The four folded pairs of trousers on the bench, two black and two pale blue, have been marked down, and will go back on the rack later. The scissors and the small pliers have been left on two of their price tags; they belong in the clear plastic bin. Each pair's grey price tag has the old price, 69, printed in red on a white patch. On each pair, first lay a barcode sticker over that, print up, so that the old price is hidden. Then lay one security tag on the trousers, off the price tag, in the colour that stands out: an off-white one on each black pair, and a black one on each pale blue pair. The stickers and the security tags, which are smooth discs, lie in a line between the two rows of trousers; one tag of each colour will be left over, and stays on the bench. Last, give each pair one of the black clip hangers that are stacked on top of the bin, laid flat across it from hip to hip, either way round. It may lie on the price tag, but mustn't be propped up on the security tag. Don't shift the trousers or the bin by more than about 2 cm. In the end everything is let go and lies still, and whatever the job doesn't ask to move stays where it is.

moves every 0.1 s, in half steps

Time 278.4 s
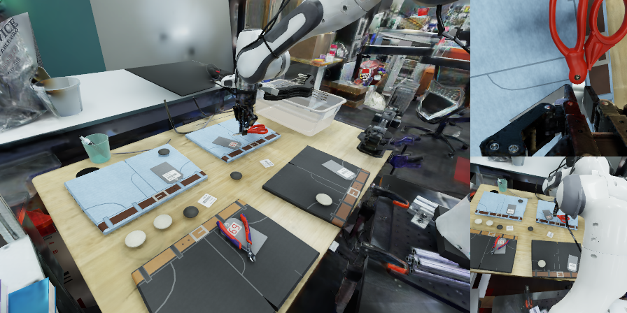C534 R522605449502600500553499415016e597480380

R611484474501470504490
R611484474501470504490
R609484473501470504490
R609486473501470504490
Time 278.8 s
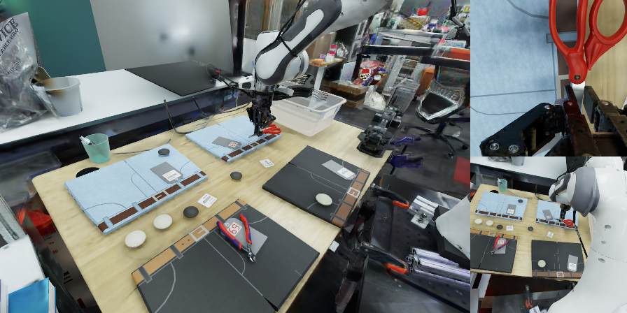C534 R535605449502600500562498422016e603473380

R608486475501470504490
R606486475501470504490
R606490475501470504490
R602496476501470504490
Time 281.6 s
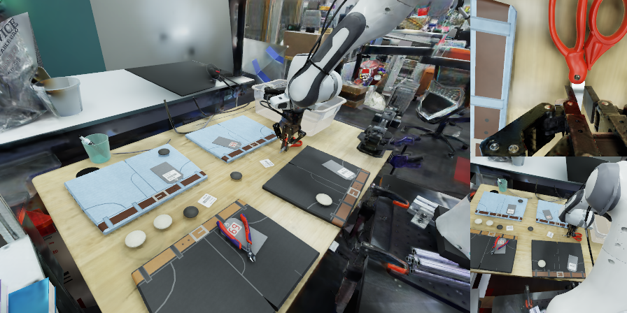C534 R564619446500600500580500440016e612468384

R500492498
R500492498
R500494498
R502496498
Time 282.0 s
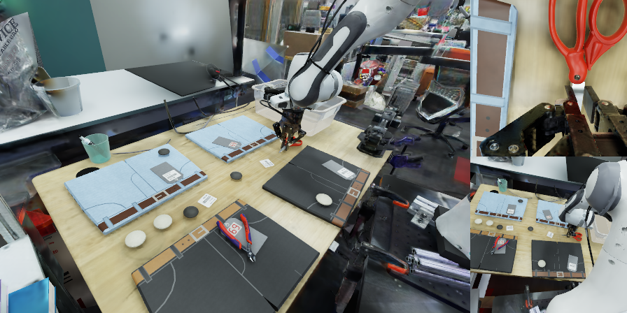C534 R563618446499600501580501440016e612468384

hold
hold
hold
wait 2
R500500500498500498540
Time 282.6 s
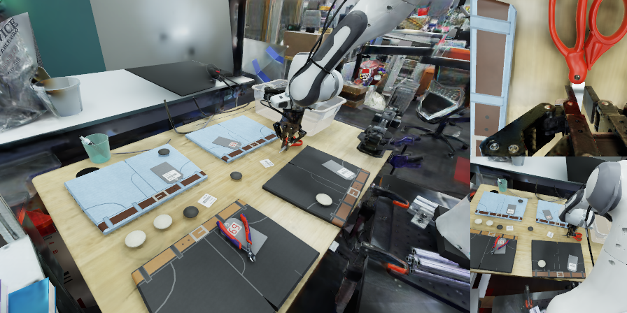C534 R564618446500600501580501440016e613467384

R500500500498500498540
R500500500498500498540
R500500500498500498533
R500500500500500500523
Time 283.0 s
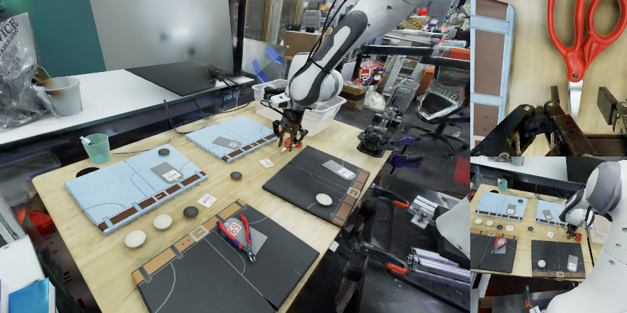C534 R564618446500600500580500440049e613467384

R500500502500500500514
hold
hold
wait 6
R498476500
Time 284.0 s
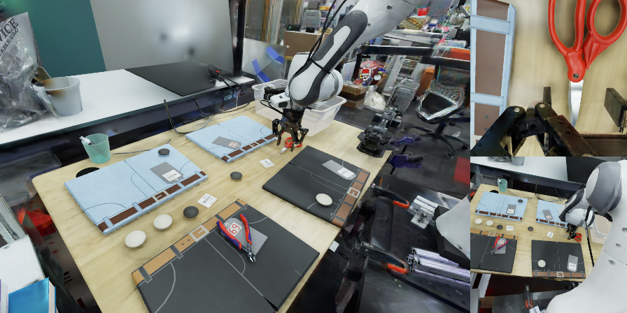C534 R564617446500600500580500440059e613467383

R495450497
R485430486500506500500
R475420474500512500500
R463430455500528500500
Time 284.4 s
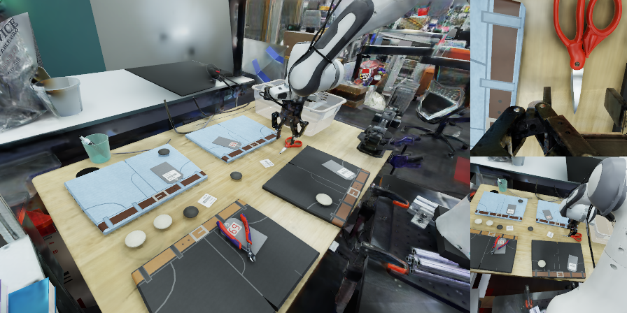C534 R561609446500600500578500438059e614463380

R456446441500540498500
R471470448500534498500
R473486449500536498500
R477494456500536500500
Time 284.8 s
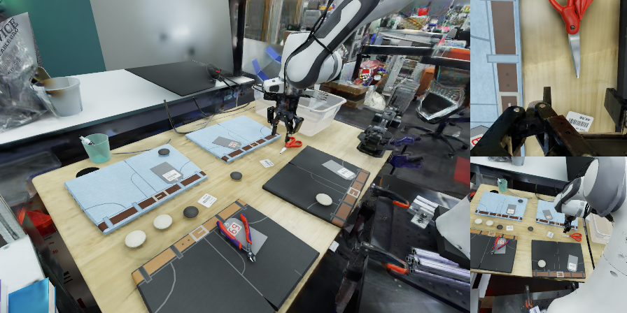C534 R554603439501600500568500427059e614460375

R477496458500536500500
R483496467500528502500
R484494470500526502500
R488494473500524502500
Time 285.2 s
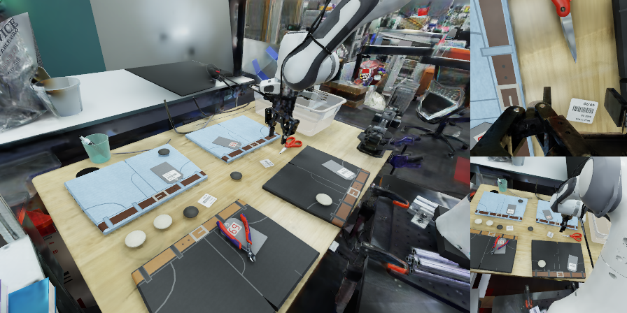C534 R551603435501600500559500419059e612460373

R488494473500524502500
R488494473500522502500
R488494473500520502500
R490494473500520502500
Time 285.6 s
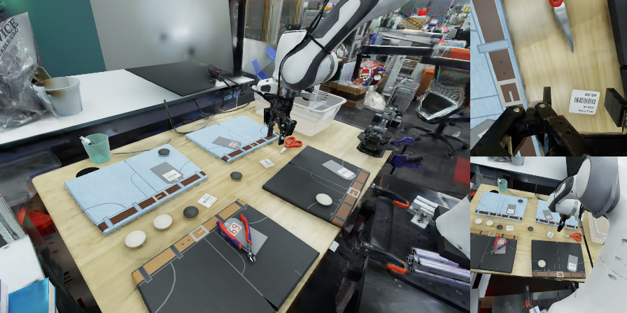C534 R549602433501600501553500415058e611460371

R490494473500520502500
R493496478500518502500
R498496481500514502500
R501498486498510502500
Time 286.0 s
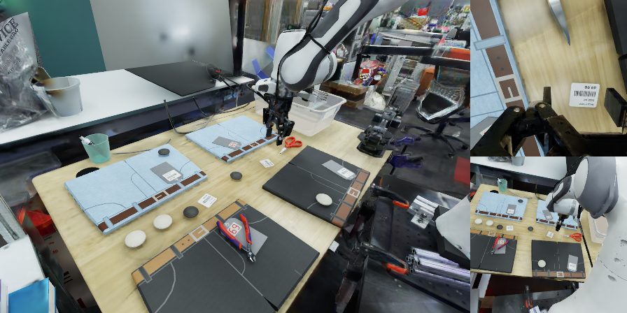C534 R547602431501600501549500413058e611459370

R503498488498508502500
R503498488498508502500
R503498488500508502500
R502498490500506502500
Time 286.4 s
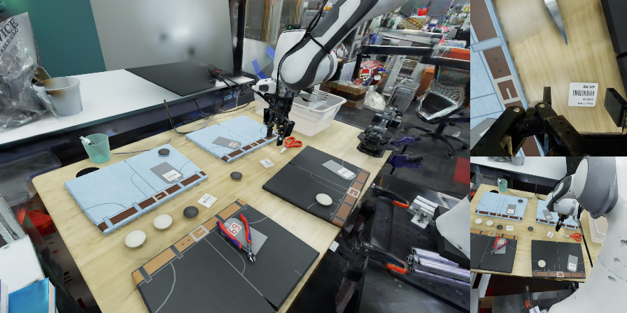C534 R547602431501600500547500412058e611459370

R500498492
R499498496
hold
hold
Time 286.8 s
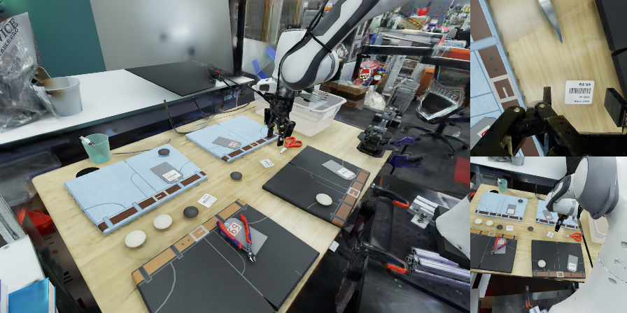C534 R548601429500600500546499411058e611458369

R499502504
R497502503
R497502503
R498502502
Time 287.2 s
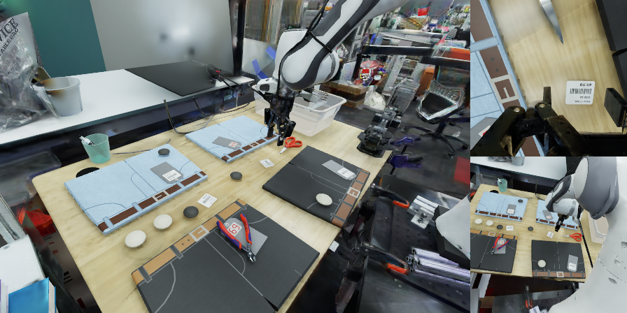C534 R548601429500600500546500411058e611458369

hold
hold
hold
R492518488
R487534477
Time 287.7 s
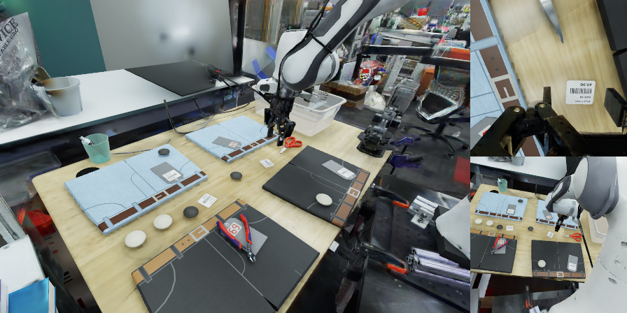C534 R547602429500600500546500411058e611459369

R481550467
R476562462
R479552473
R482552480
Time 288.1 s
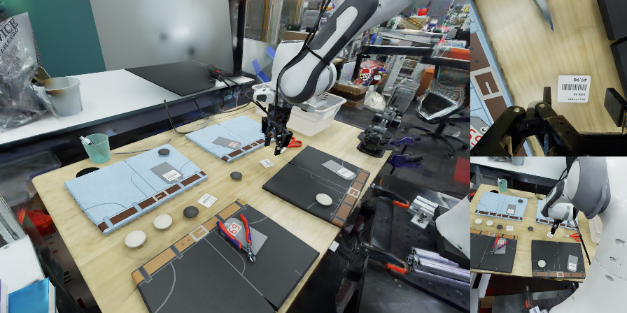C534 R545608424500600501546501411058e607461369

R485548486
R486546491
R487538493
R486536497
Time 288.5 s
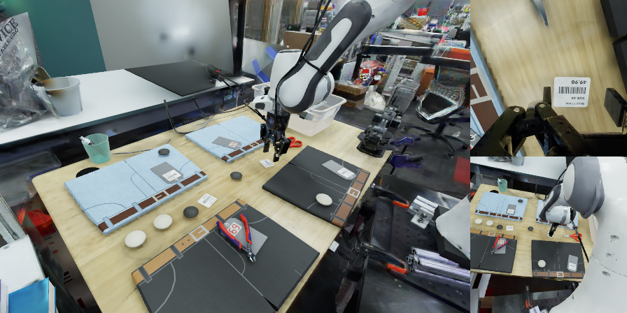C534 R545613422500600501546501411058e605463370

R486532499
R485530501
R485530501
R484530500
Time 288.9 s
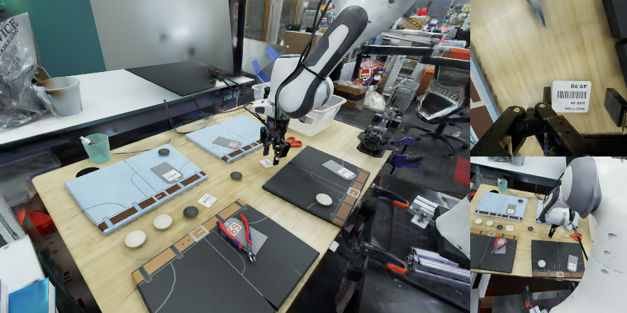C534 R545617421500600501546501411058e604465371

R483530502
R483528502
R483522502
R483518502
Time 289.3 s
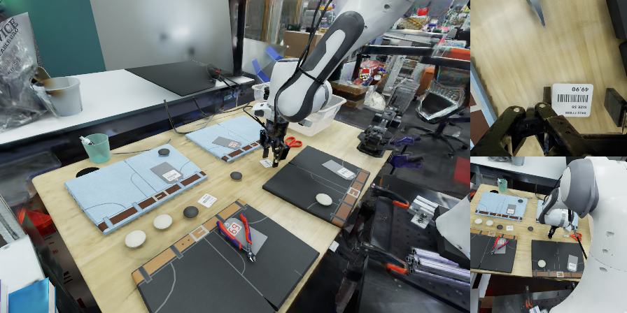C534 R545619421500600501546501411058e602467371

R483514502
R485512503
R485510503
R485510503
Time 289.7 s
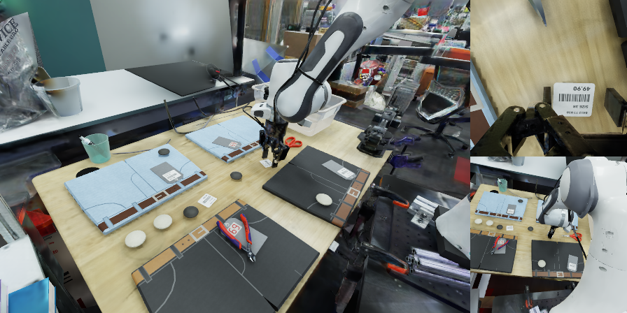C534 R544619421500600501546501411058e602467372

R487510501
R493508503
R498506502
hold
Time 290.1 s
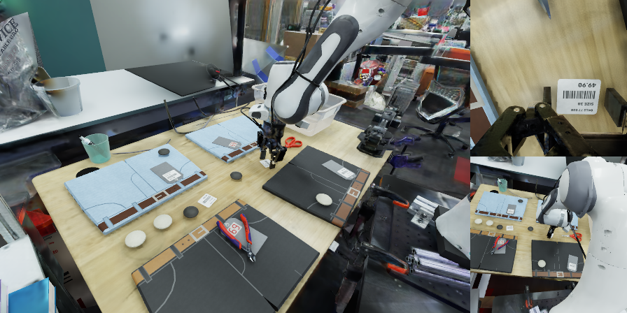C534 R543621421500600501546501411058e601468372

hold
hold
hold
hold
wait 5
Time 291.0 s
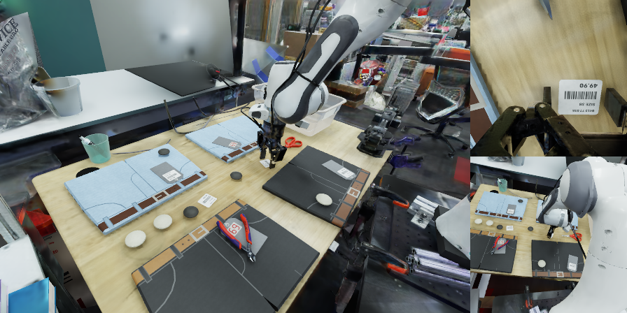C534 R543621422500600500546501411058e601469373

R502498498500498498460
R502498498500498498460
R503500497500498498460
R505504497500498498460
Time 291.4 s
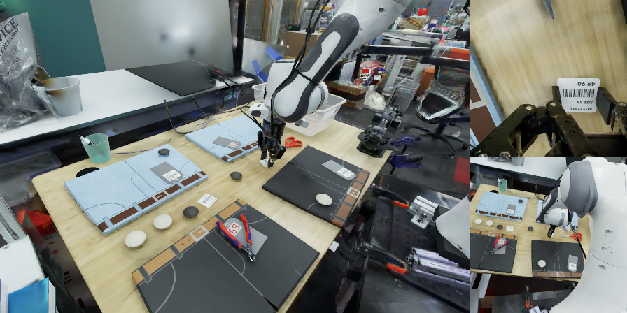C534 R543620422499600500546501411042e602468373

R507498497500498498460
R507498497500498498460
R507498497500498498460
R507498497
R507498497
R507498497
R507498495
R503472497
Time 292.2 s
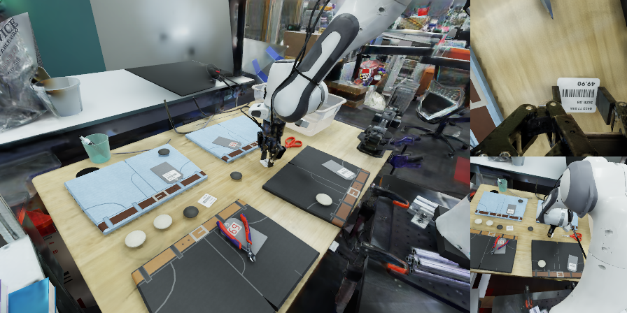C534 R543620422500600500546500411042e602468372

R500444498
R484422507500504500490
R470408516502510500490
R452414524504526501490
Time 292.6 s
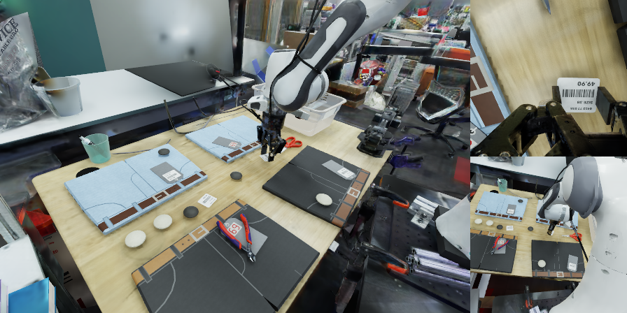C534 R541612421501600498544498410042e604465370

R434428528504540501490
R421452531504548501490
R414470536504554501490
R407482539504556501490
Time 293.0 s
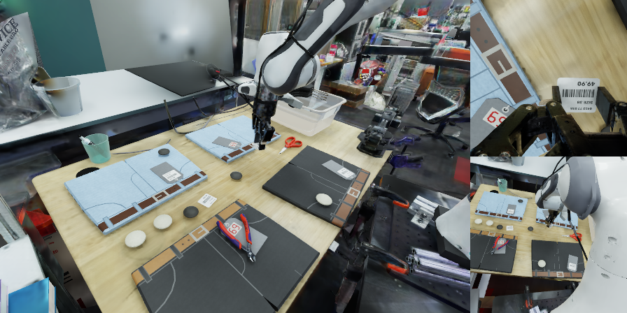C534 R532603424501600500523499403042e603464367

R402490542502558500490
R398496543502558502490
R396498544502558502490
R420502537502542502490
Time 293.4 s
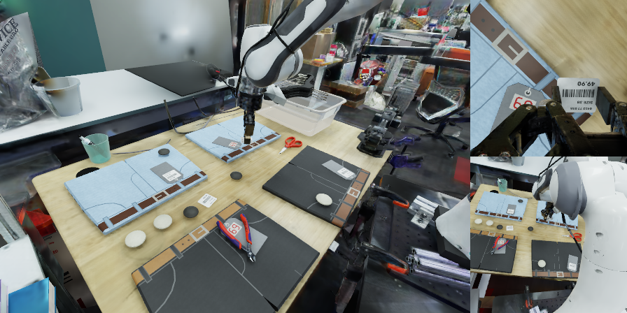C534 R521601428502600500497500400042e598469367

R423502534502538502490
R429500533502538502490
R429498531501538504490
R441500526501528504490
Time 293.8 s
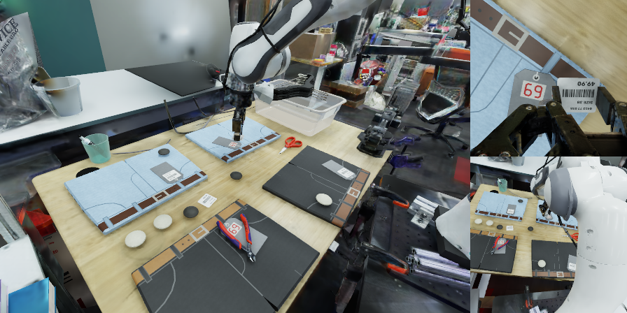C534 R514600431502600500481500402042e594473368

R446500523501524504490
R452502522502522502490
R454500520502522502490
R455500519502520502490
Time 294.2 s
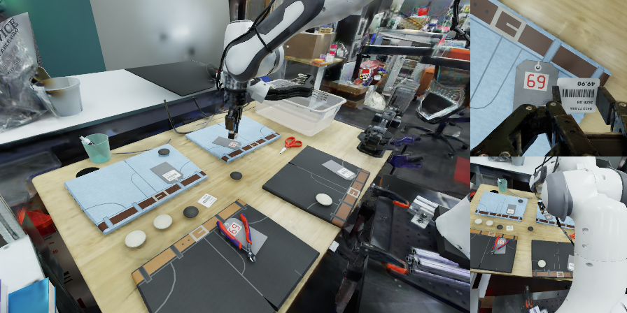C534 R510599432502600500472500404042e592476369

R457500519501518504490
R457500517501518504490
R459502517501518504490
R463502516500516502490
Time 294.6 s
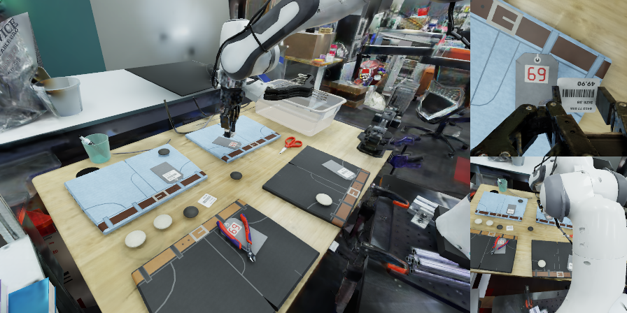C534 R507599433502600500465500406042e591478369

R468502513500512502490
R473502512502508502490
R475504511501506504490
R477504509501506504490
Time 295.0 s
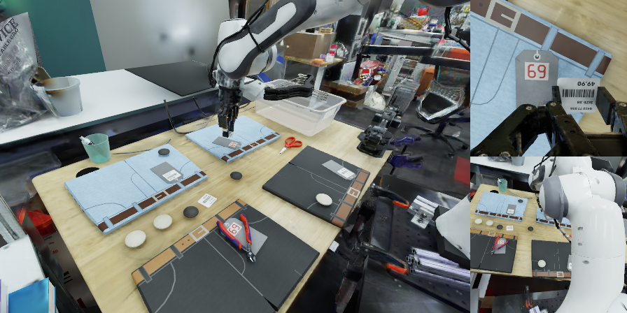C534 R506599434502600500464500407042e590480369

R480502508501506504490
R479502510501506504490
R482502508
R487504505
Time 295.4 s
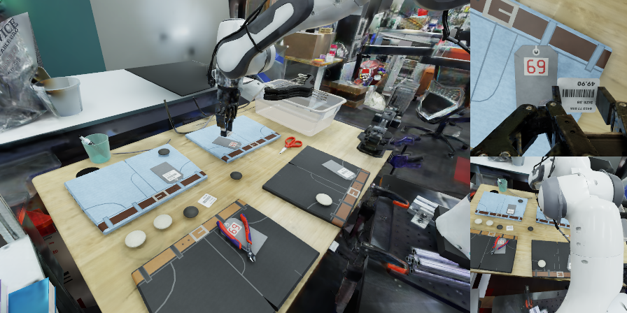C534 R504599434501600500462500408042e589481369

R493502505
hold
hold
hold
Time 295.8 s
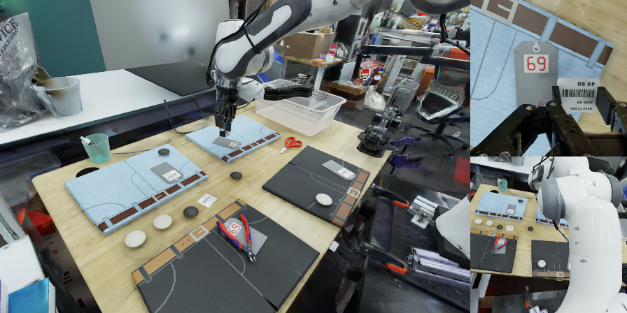C534 R503599435501600500461500408042e589482369

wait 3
R519512517
R533526534
R543542545
R543550545
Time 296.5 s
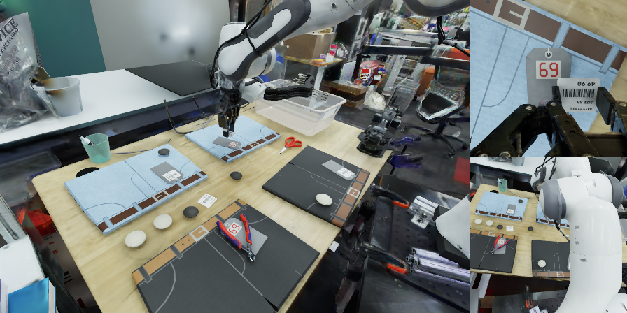C534 R507602439502600500459501409042e589483371

R536550539
R523536524
R512532511500494502490
R503528503499494504490
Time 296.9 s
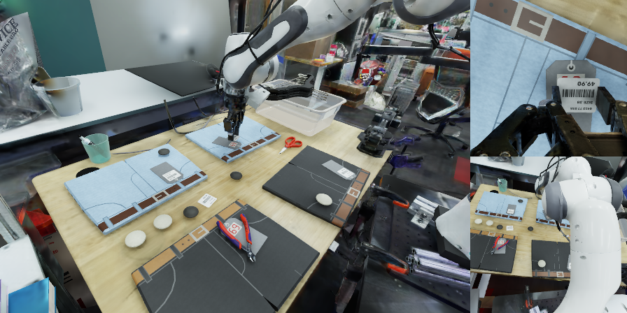C534 R511608444502600500459501409042e589486373

R500526500499494504490
R500526502499494504490
R500524502499494504490
R500524502499494504490
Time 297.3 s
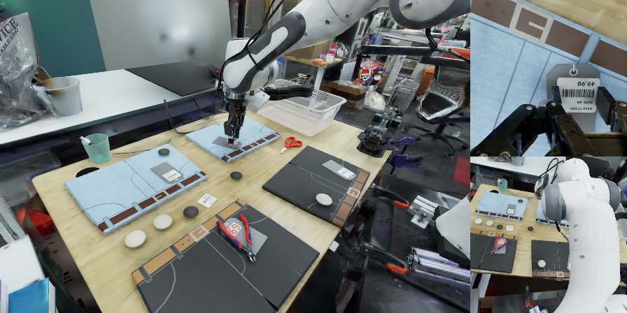C534 R511611444502600501458501409042e588487374

R499524504499494504490
R499522504499494504490
R497516503499494504490
R497510503499494504490
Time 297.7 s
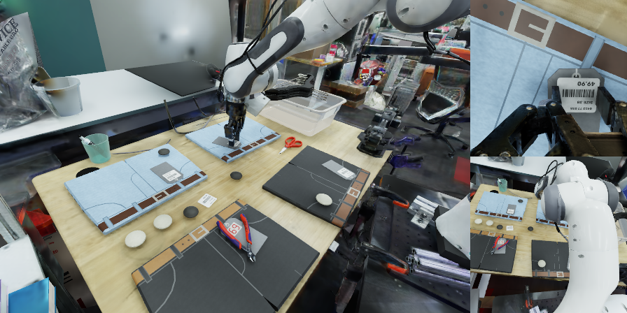C534 R512614444503600501458502409042e587489374

R495506503497492503490
R495504503497492503490
R495502503497494503490
R496504501497494503490
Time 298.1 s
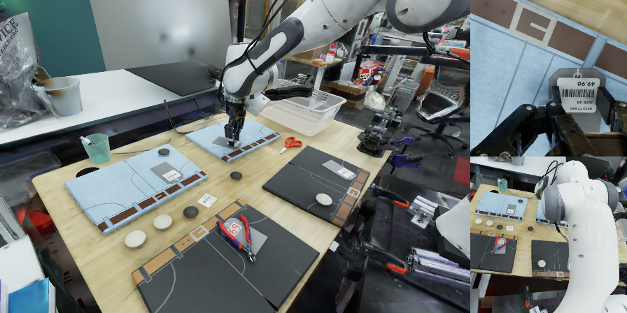C534 R512614444502600501459502409042e588489374

R496504501497496503490
R496502499
hold
hold
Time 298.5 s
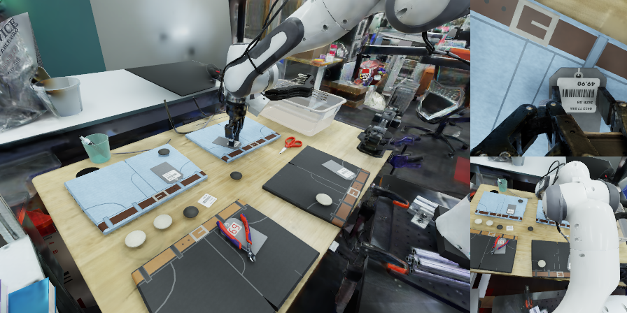C534 R512615444501600499461500408042e588489375

hold
hold
hold
hold
hold
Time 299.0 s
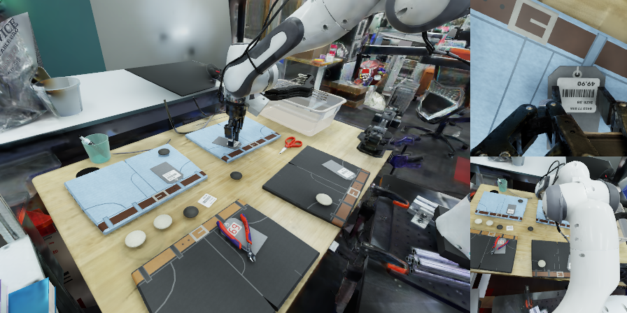C534 R511614444501600500461500408042e588489375

R502500500500500500526
R502500500500500500526
R502500500500500500526
R502500500500500500519
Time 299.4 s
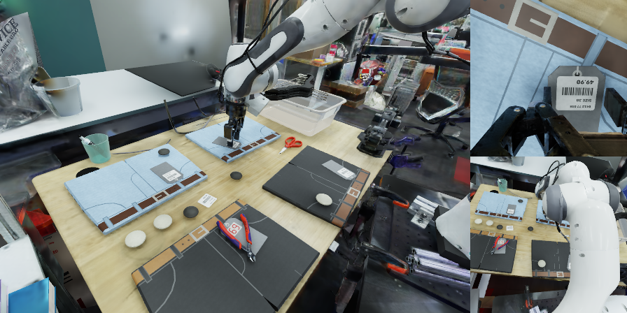C534 R511614444501600500461500408063e588489375

R502500500500500500510
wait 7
R501474496
R502448492
R504428474500502500500
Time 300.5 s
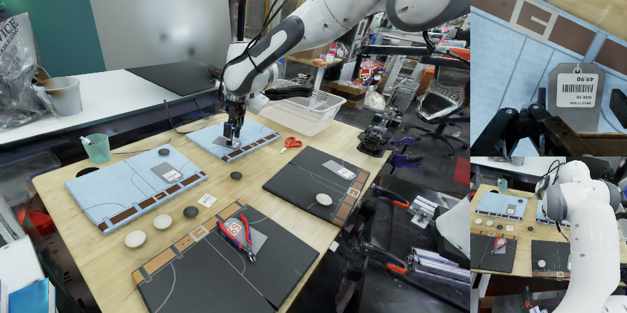C534 R510612445500600500461500408068e588488375

R508414455500506498500
R516424428499514496500
R525440407499520494500
R532458394499526494500
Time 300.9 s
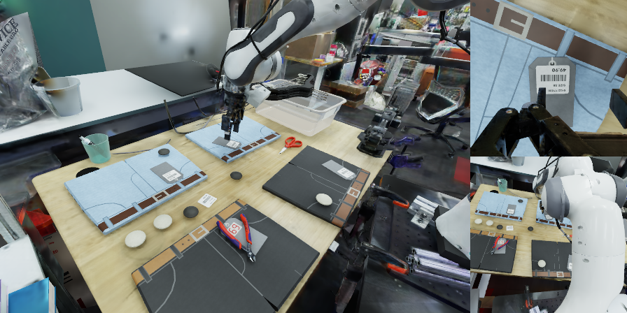C534 R509604437499600500457499410068e590480370

R534470393499528494500
R534476397501530496500
R533478399501530496500
R533476401500530498500
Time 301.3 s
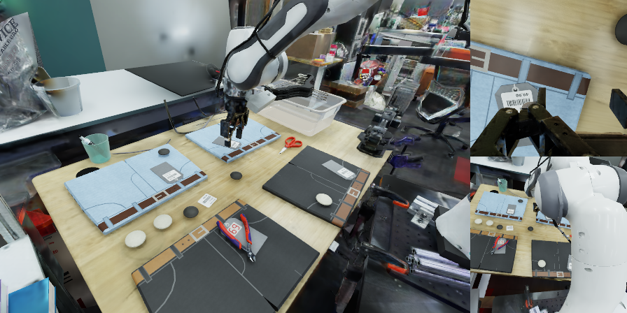C534 R511602422500600499447499415068e592473362

R530476402502530498500
R530474402502530498500
R530474402502530498500
R528474402500530498500
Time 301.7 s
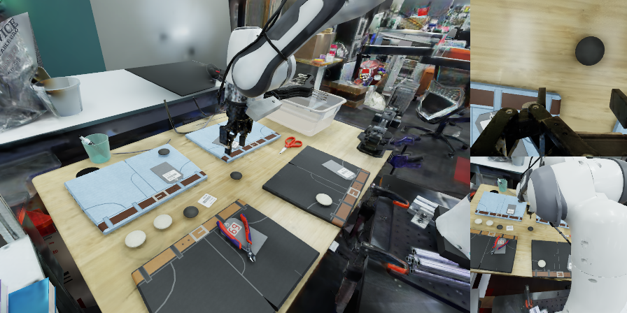C534 R512601408500600500437500422068e594467355

R528476402500532498500
R528476404500532498500
R528476404502532498500
R527476406502530500500
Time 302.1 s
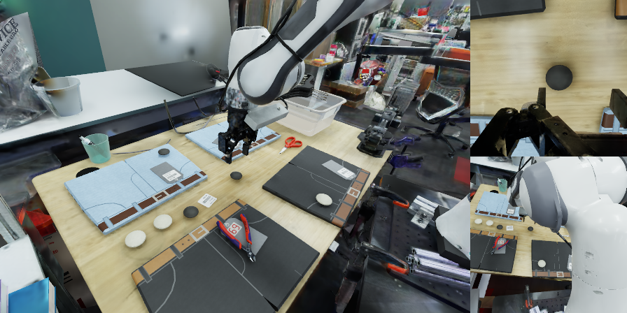C534 R513600394501600499428500431068e597463349

R527476406502530500500
R527476406500530500500
R527476406500530498500
R527476408500530498500
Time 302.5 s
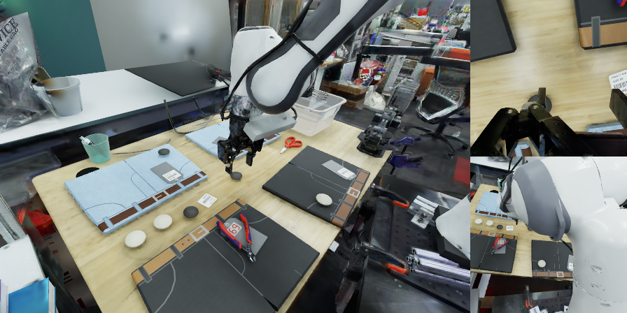C534 R515598379500600499420500440068e600459343

R527476408502530498500
R527476410502530498500
R527478410502528498500
R524480440502522498500
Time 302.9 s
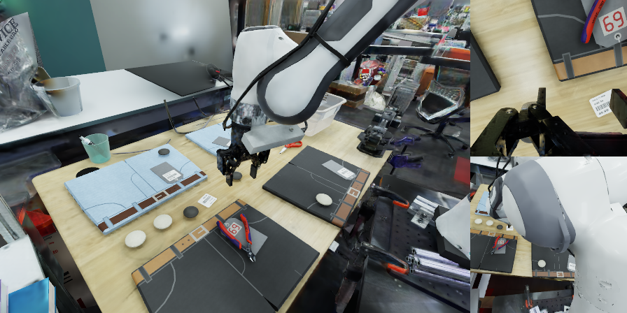C534 R516597367500600498414499450068e602457338

R522480448504520499500
R522480456504520499500
R522482456504518499500
R520482466504514499500
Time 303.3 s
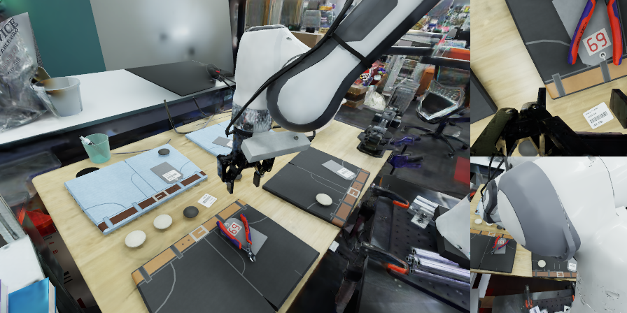C534 R517596358500600498410499457068e604455335

R519484471504512499500
R518484475504512499500
R519484480505512497500
R517484479505510497500
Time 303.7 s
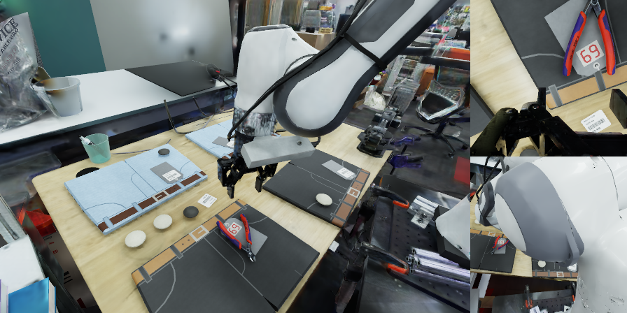C534 R517596353500600498408499461068e606455334

R517484481505510497500
R516486483504508499500
R518486484504508499500
R518486486504508499500
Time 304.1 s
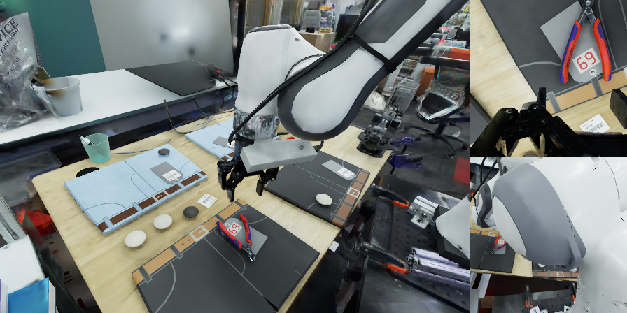C534 R518596350500600498407499464068e606454333

R516486491505506497500
R515486497505506497500
R514486501505504497500
R514486503505504497500
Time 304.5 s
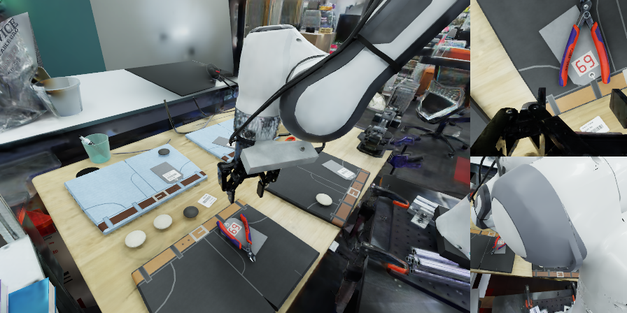C534 R518596349500600498406499465068e607454332

R514486501
R515488499
R513490497
R511494498
